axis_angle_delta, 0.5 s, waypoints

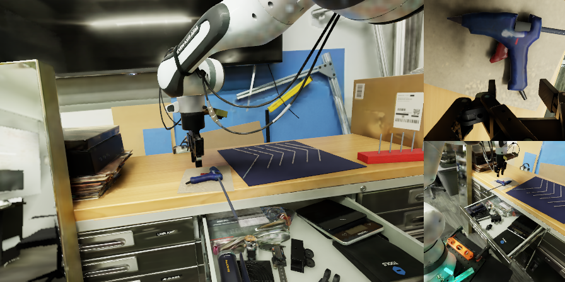R 716 201 74, -1 0 -100, -100 4 1, 51. Camera 73 357 298, 92 -31 -23, -33 -94 -7

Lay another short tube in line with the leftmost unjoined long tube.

position: 1.5 -17.0 0.1; rotation: -0.93 -0.31 -0.20 16.6; gripper: 5.0
